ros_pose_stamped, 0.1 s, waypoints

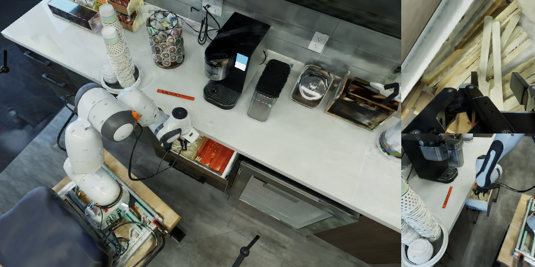R 442 -55 -105, 0 0 -100, 67 74 0, 44. Camera 36 -515 1198, 36 30 -89, 65 -76 1
pose: {position: {x: 0.4421, y: -0.0546, z: -0.1055}, orientation: {x: -0.361, y: -0.932, z: 0.000, w: 0.000}}
gripper: {position: 0.0444}

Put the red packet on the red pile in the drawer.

pose: {position: {x: 0.4402, y: -0.0540, z: -0.1042}, orientation: {x: -0.360, y: -0.933, z: 0.002, w: 0.000}}
gripper: {position: 0.0442}
